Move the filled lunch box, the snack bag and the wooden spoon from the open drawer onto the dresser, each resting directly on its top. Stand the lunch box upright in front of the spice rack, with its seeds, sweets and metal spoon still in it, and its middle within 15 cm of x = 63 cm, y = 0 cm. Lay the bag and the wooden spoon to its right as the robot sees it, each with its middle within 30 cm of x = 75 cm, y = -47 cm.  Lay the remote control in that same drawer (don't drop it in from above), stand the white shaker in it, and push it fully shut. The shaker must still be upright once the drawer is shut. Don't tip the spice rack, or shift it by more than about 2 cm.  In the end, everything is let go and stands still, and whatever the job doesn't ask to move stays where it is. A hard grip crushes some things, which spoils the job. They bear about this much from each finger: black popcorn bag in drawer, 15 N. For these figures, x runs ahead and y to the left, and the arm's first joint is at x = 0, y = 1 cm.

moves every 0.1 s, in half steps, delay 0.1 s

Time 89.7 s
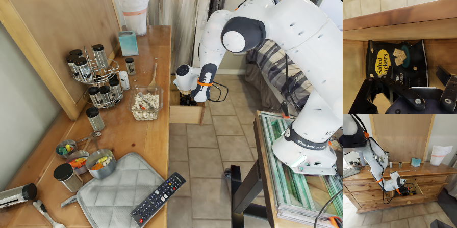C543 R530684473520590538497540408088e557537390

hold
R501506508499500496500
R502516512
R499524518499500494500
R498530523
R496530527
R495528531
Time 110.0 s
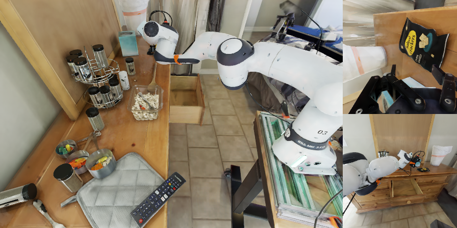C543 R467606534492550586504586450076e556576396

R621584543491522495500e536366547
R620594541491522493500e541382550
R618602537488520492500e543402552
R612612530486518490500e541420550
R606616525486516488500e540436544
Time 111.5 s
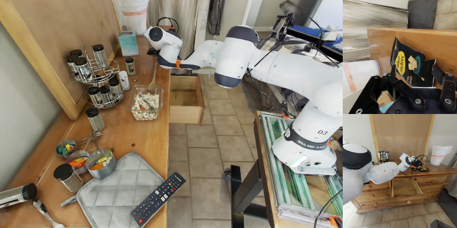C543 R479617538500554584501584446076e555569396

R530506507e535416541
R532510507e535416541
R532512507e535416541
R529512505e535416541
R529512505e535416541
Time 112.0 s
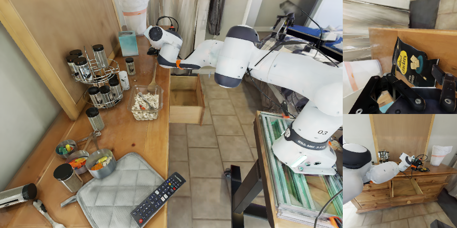C543 R479615538500553585502585447076e555569396

R529512505e535416541
R527512506e535416541
R527512504e535416541
R527512504e535416541
R527510504e535416541
R525510504e535416541
R525510504e535416541
R525510504e535416541
R525510504e535416541
R525510502e535416541
R523510502e535416541
R523510502e535416541
R523508502e535416541
R521508503e535416541
R520508501e535416541
R520508501e535416541
R518508501e535416541
R518508501e535416541
R518508501e535416541
R516506499e535416541
R507486507
R503464508503502504500
R493422509507502505500
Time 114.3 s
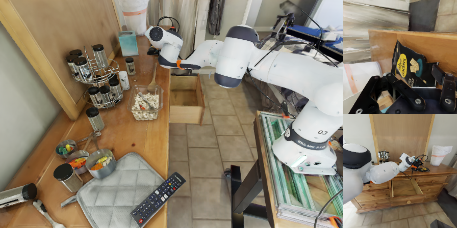C543 R481616539502553585501585447076e555568395

R484384511512500508500e495482493
R478358512514500510500e497480494
R473350511512500512500
R477378508510500511500
R470404501506496509500
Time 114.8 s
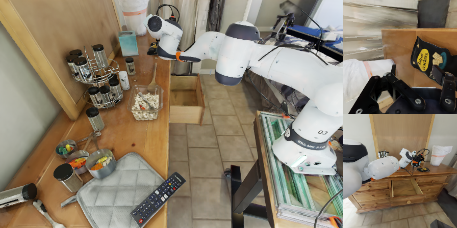C543 R480597542502546589496589454076e554566395

R453442488503492506500
R439468476499488504500e506506509
R428482467498486502500e505510507
R421486463498484502500
R418488461498484502500
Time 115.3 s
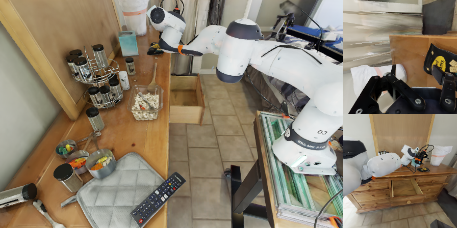C543 R486588546505544590492590457076e555564396

R416490459496484503500
R416490459498484502500
R412490458498482502500
R405492455500482500500
R403494453500480500500
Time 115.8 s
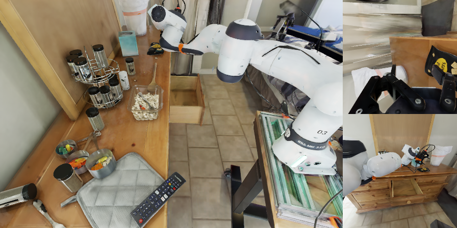C543 R488588547505545589490589456076e555564396

R401494452500480500500
R396494450500480500500
R403494453500480500500
R420496461502484498500
R445496473500488498500
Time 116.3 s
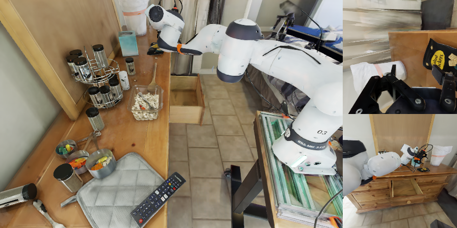C543 R481587544501545589492589455076e555564396

R467498485500492498500
R489500496
hold
R505500505
R505500503
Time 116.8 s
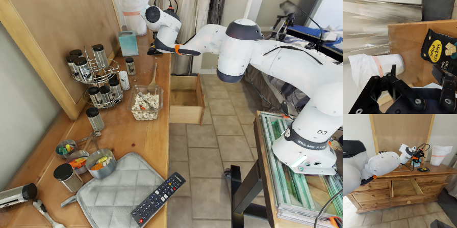C543 R475587541498545589495589455076e555564396

hold
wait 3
Re500500498
R495496495e500498498
R492492491496500501500e500496498
R487484486e500492498
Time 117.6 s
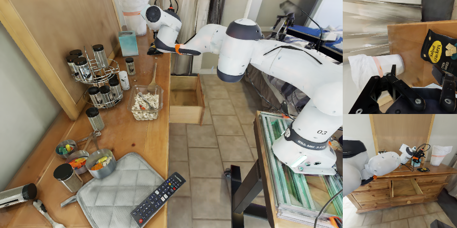C543 R475587541497545589495589455076e556564396

R485476482492498499500e500488498
R482470477492498499500e500486498
R479466471489498498500e500484500
R476466465487496496500e502482500
R471466458485496494500e502480502
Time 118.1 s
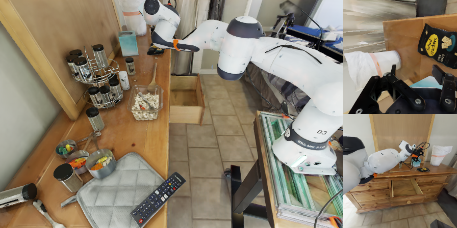C543 R471584537494552585495585448076e556562396

R470468452483494493500e504478501
R468470444480492491500e505476503
R470474440478490489500e507476503
R473478436476488488500e507474505
R476484429475486486500e509474507
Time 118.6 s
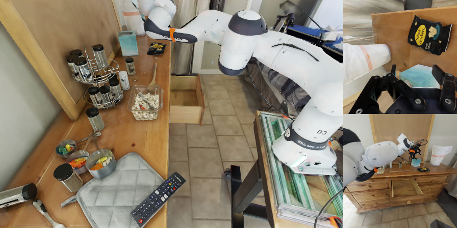C543 R464580526491564576502577436076e556557396

R479490422473484484500e512472508
R486494417470484481500e514470510
R491498408470484479500e518462513
R498500401468482477500e523456516
R508504399465480475500e525454518
